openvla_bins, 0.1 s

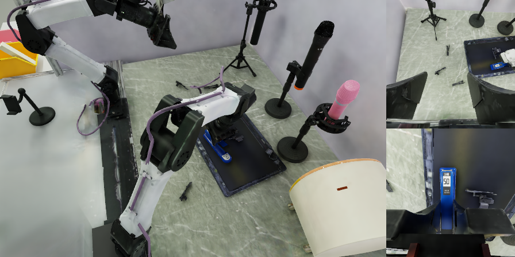R 85 42 842, -25 33 91, 86 -36 37, 25. L -78 -321 840, 85 14 52, 27 72 -64, 86. Camera 741, 1 -61 -79

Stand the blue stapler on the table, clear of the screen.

135 135 123 128 138 138 0 128 128 128 128 128 128 255
